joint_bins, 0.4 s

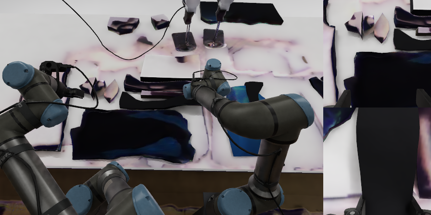R joints -73 -115 -100 -55 91 -70, 609 -263 64, 0 4 -100, 100 -6 0, 58. L joints -47 -55 -111 -86 72 40, 376 366 407, 45 -3 -89, -1 -100 2, 88. Camera -122 -23 1083, 55 1 -83, 2 -100 0

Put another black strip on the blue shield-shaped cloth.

137 142 152 102 156 138 99 128 128 128 128 128 128 255
